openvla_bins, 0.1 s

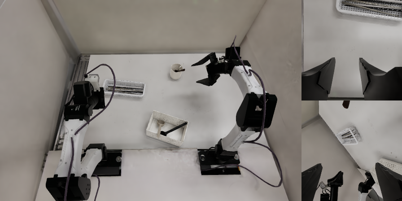R 248 -148 921, -59 -6 80, 38 86 35, 91. L -260 1 849, -2 -31 95, 100 -2 2, 45. Camera 951, 0 -49 -87

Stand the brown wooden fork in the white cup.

138 143 120 143 147 106 255 128 128 128 128 128 128 125
